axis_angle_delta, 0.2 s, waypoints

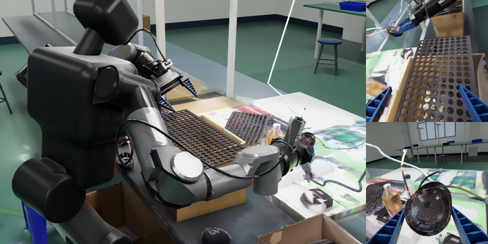R 446 -483 269, 98 17 -13, 16 -98 -10, 66. L 330 -94 349, 2 -89 -45, -94 13 -30, 100. Camera -689 -1035 844, 68 63 -38, 68 -73 0

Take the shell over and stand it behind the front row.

right position: 0.2 -0.2 0.7; rotation: 0.68 -0.68 -0.26 0.7; gripper: 2.5
left position: 0.0 0.0 0.0; rotation: -0.03 -0.92 -0.39 0.1; gripper: 10.1
